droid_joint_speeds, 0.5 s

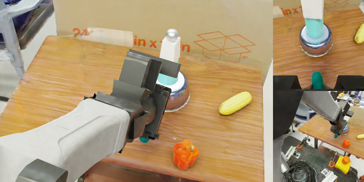R joints -7 109 71 -8 1 0, 471 -61 53, 69 -10 -72, -14 -99 0, 19. Camera 80 -147 639, 62 17 -77, 27 -96 0

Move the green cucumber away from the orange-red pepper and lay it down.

[0.01, 0.01, 0.02, -0.01, 0.01, 0.01, 0.82]
